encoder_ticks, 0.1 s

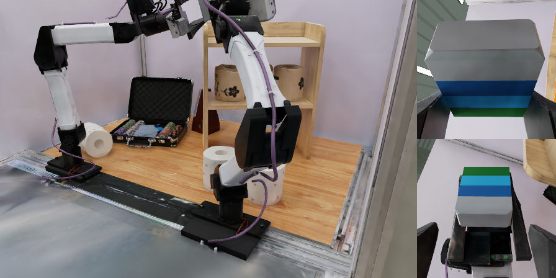R joints 43 40 78 -27 16 73, 173 -166 536, 88 45 18, 27 -14 -95, 90. L joints -60 84 87 13 4 99, 247 -92 542, 39 -88 27, 27 -17 -95, 64. Camera -668 -616 553, 80 45 -38, 49 -87 0
2541,2505,2934,1741,2224,2881,90,1362,3008,3034,2192,2098,3172,64

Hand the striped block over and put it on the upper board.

2573,2570,2938,1840,2258,2853,90,1362,3008,3030,2185,2099,3171,23
